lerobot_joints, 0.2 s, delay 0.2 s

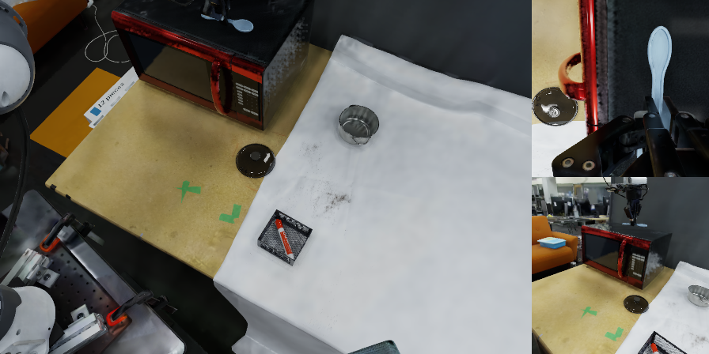R joints 12 46 -1 -66 -1 122 85, 788 151 343, 17 1 -99, 95 25 17, 11. Camera 286 -415 943, 34 29 -89, 65 -76 0
{"j1.pos": 11.8, "j2.pos": 46.4, "j3.pos": -1.0, "j4.pos": -66.5, "j5.pos": -0.9, "j6.pos": 122.2, "j7.pos": 85.3, "grip.pos": 13}

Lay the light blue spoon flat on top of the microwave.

{"j1.pos": 11.2, "j2.pos": 51.8, "j3.pos": -0.1, "j4.pos": -62.0, "j5.pos": 0.5, "j6.pos": 121.8, "j7.pos": 85.0, "grip.pos": 0}
